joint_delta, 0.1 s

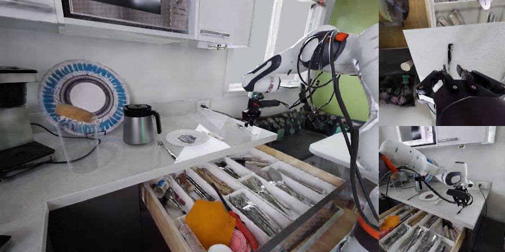R joints -31 43 8 -76 -2 126 -24, 695 -317 44, 11 1 -99, 2 100 1, 39. Camera -35 529 382, 82 -48 -32, -49 -87 4

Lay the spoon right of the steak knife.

R506531496515496520500501
